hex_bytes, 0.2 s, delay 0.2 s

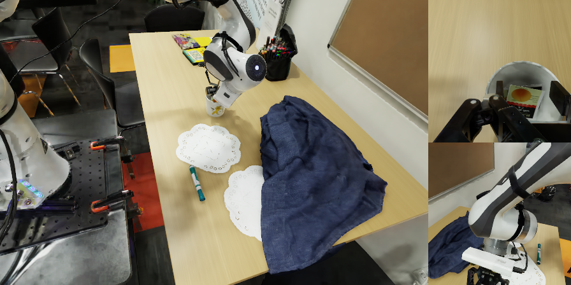R 59 553 788, -24 72 65, 94 0 34, 58. Camera 654, 6 73 68, 100 -8 0

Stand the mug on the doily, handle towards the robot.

8257A5761835733730589
